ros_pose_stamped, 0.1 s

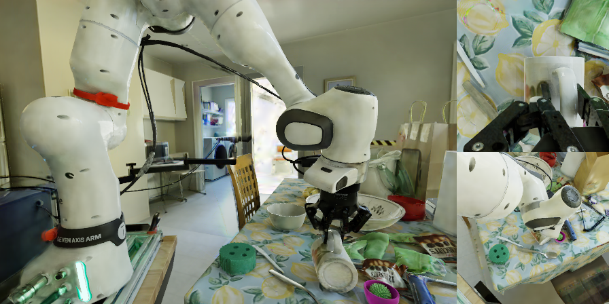R 535 8 100, 5 27 -96, 96 -26 -2, 27. Camera 264 -482 355, 6 99 -8, 100 -7 -4
pose: {position: {x: 0.5347, y: 0.0081, z: 0.0996}, orientation: {x: -0.788, y: -0.600, z: -0.103, w: 0.091}}
gripper: {position: 0.0269}

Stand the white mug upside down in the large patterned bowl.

pose: {position: {x: 0.5314, y: 0.0113, z: 0.1055}, orientation: {x: -0.767, y: -0.587, z: -0.205, w: 0.157}}
gripper: {position: 0.0273}
